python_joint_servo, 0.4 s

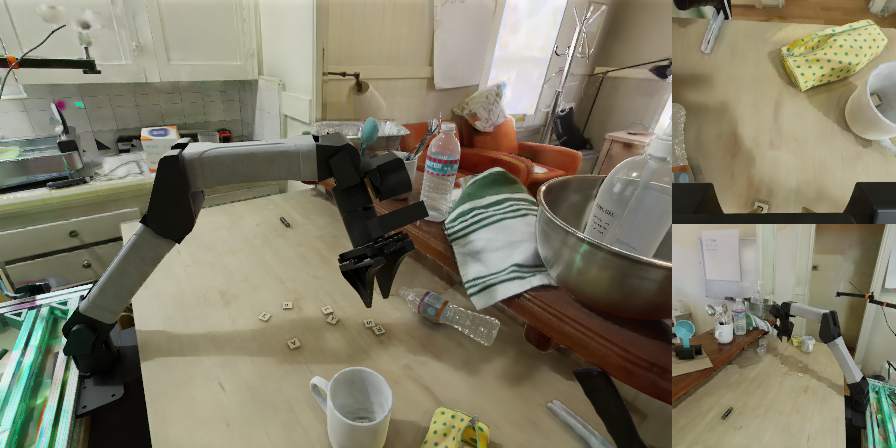R joints -22 130 134 -72 33 58, 434 -245 109, 7 -62 -78, -100 -7 -3, 36. Camera 125 -590 488, 48 74 -47, 85 -53 3
arm.servo_j([-0.391, 2.272, 2.334, -1.265, 0.575, 1.010])
arm.gripper.move(0.036)

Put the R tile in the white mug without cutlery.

arm.servo_j([-0.337, 2.385, 2.343, -1.251, 0.601, 1.105])
arm.gripper.move(0.035)
